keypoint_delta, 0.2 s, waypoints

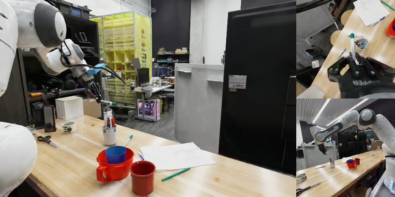R -270 215 977, 44 89 13, -13 20 -97, 17. Camera 442, 0 21 98, 100 1 0

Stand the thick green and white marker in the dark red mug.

R559487411465517487463512522
